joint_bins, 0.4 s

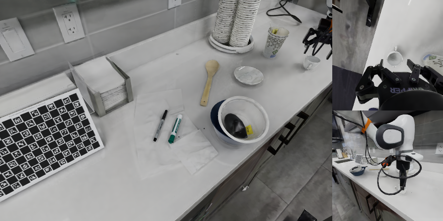R joints -39 25 -1 -106 0 132 28, 492 -409 68, 0 0 -100, 92 40 -1, 84. Camera 262 607 590, 52 -43 -74, -62 -79 2

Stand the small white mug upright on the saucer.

129 128 127 128 129 129 128 245
